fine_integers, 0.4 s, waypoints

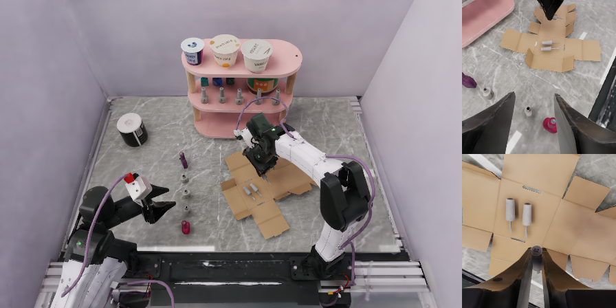R 299 -116 109, 21 22 -95, 68 -73 -2, 13. L 150 162 224, 55 -82 -17, -83 -56 1, 47. Camera -187 -25 966, 54 1 -84, 1 -100 0
29882,-11594,10866,-27750,-10806,-4186,1279,14953,16239,22353,17885,-9426,15039,4689

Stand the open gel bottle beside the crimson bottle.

31079,-12135,4151,-29635,-9798,-782,0,15590,16566,22611,18150,-9139,15279,4648
